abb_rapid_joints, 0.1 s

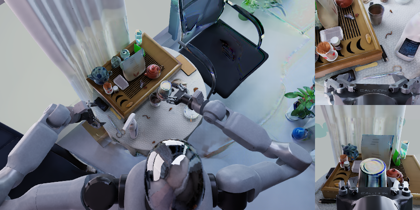R joints -25 31 -24 121 62 -25 3, 482 -18 229, 58 68 -44, 75 -66 -2, 68. L joints 135 -5 -89 -115 -39 27 41, 377 306 149, 30 -41 -86, -88 -46 -9, 101. Camera -10 46 1311, 35 -2 -94, -1 -100 2
T_ROB_R: MoveAbsJ [-24.7,30.9,-24.3,120.8,62.2,-25.0,3.2], vmax, fine, tool0;
T_ROB_R: g_MoveTo 68.4;
T_ROB_L: MoveAbsJ [135.4,-5.1,-89.1,-115.4,-39.0,27.2,41.3], vmax, fine, tool0;
T_ROB_L: g_MoveTo 101.0;

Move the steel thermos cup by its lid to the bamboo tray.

T_ROB_R: MoveAbsJ [-26.0,28.1,-27.8,123.0,60.3,-21.2,3.4], vmax, fine, tool0;
T_ROB_R: g_MoveTo 49.5;
T_ROB_L: MoveAbsJ [135.0,0.7,-89.5,-112.7,-38.3,27.9,44.6], vmax, fine, tool0;
